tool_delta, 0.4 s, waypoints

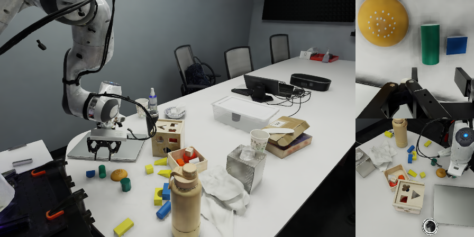R -340 585 797, -24 97 -7, -93 -25 -28, 55. Camera 646, -1 44 90, 100 1 0

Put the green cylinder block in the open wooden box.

R520495483499502494499
